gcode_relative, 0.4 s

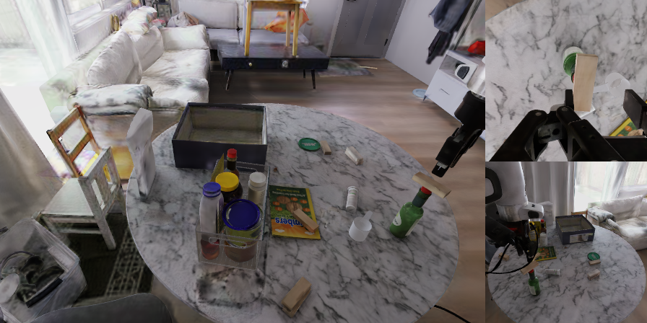R 420 -181 247, -1 1 -100, 3 100 1, 55. Camera 364 449 595, 59 -51 -63, -63 -78 5

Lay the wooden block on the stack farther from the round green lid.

G91 G1 X0.2 Y-0.9 Z0.1 A0.0 B0.0 C0.0 S54.6
